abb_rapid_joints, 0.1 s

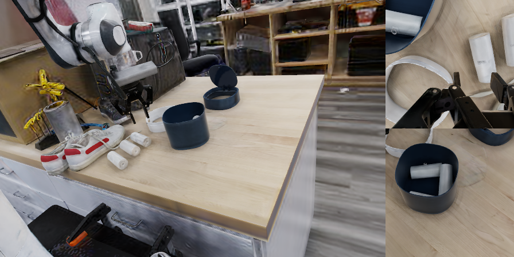R joints 9 20 11 -127 -9 147 -32, 520 189 86, 1 -2 -100, -84 54 -2, 44. Camera -29 -405 423, 72 52 -47, 48 -85 -20
MoveAbsJ [9.0,20.4,10.9,-127.1,-8.6,147.2,-31.6], vmax, fine, tool0;
g_MoveTo 44.3;

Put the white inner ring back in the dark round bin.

MoveAbsJ [12.1,26.5,9.0,-117.8,-6.3,144.0,-19.3], vmax, fine, tool0;
g_MoveTo 44.2;
